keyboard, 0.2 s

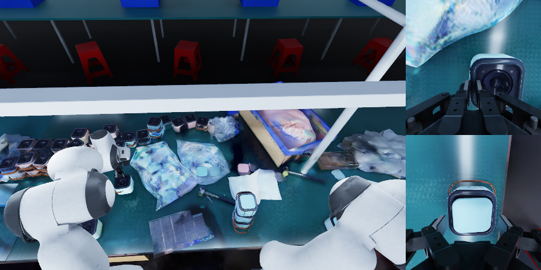R 698 1009 323, 0 100 0, 6 0 -100, 76. L -431 982 565, 0 100 0, 18 0 -98, 9. Camera 1114, 1 76 65, 100 -1 0

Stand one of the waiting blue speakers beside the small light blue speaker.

R> d1 w1 L> d1 x9
